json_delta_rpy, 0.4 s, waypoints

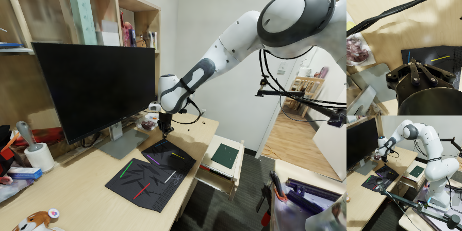R 668 -129 59, 2 -1 -100, -97 25 -2, 1. Camera 277 390 526, 49 -75 -45, -82 -57 6

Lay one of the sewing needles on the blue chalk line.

{"arm": {"position": {"x": 9.8, "y": 12.4, "z": -28.4}, "rotation": {"roll": 0.6, "pitch": 1.3, "yaw": -1.7}, "grip": 0.00}}
